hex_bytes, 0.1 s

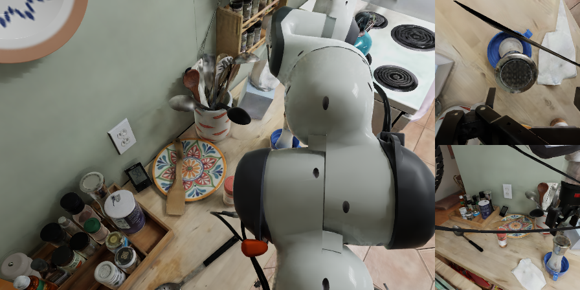R 257 609 606, 0 100 -1, 24 -1 -97, 87. Camera 866, 0 81 59, 100 0 0

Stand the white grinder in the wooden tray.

7F47D889B800800800011
